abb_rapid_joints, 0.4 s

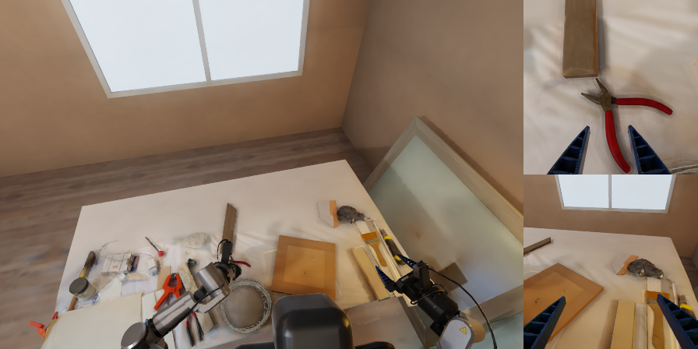R joints 8 -29 -63 -120 84 -79 47, 343 -418 215, 90 36 -26, 37 -93 1, 101. L joints -39 57 -35 -122 -142 -76 -140, 459 185 49, 61 -10 -79, -16 -99 1, 40. Camera -73 72 1172, 69 -4 -72, -8 -100 -2
T_ROB_R: MoveAbsJ [7.5,-28.7,-63.2,-119.9,83.8,-78.7,47.4], vmax, fine, tool0;
T_ROB_R: g_MoveTo 101.0;
T_ROB_L: MoveAbsJ [-38.6,57.2,-34.9,-122.1,-142.4,-75.8,-140.3], vmax, fine, tool0;
T_ROB_L: g_MoveTo 39.8;

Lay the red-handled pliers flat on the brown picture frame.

T_ROB_L: MoveAbsJ [-39.9,54.6,-35.9,-119.2,-144.5,-76.9,-141.7], vmax, fine, tool0;
T_ROB_L: g_MoveTo 26.5;
